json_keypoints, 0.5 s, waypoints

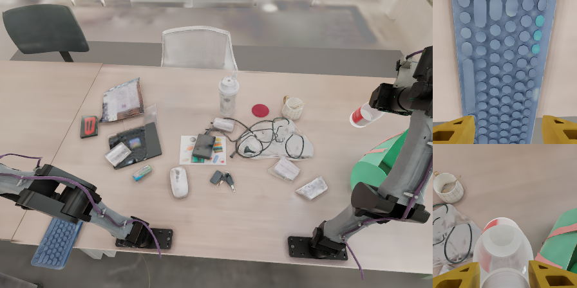R 334 -408 420, 64 -19 -74, -25 -97 3, 28. L 70 618 131, 3 -5 -100, -2 -100 5, 42. Camera -139 36 912, 53 3 -85, 6 -100 0
{"right": {"points": [257.3, -385.2, 508.9, 340.4, -384.2, 419.0, 328.4, -430.9, 420.4]}, "left": {"points": [66.2, 623.3, 250.6, 69.2, 586.6, 132.3, 70.2, 648.6, 129.4]}}

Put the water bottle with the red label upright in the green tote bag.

{"right": {"points": [198.7, -489.6, 523.1, 271.8, -540.0, 441.4, 255.5, -558.7, 442.1]}, "left": {"points": [66.1, 623.3, 250.6, 69.0, 586.5, 132.3, 70.0, 648.5, 129.3]}}
